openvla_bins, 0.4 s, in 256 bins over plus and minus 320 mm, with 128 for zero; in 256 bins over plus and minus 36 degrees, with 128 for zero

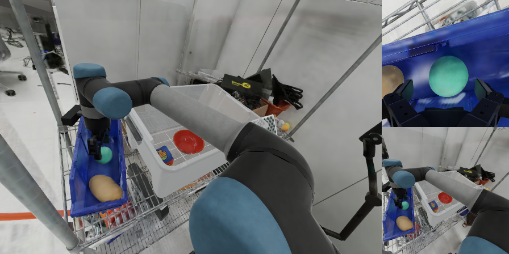R -333 84 566, -19 83 53, -15 -56 82, 85. Camera 571, 26 -74 -62

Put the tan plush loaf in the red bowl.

129 124 125 128 128 128 254
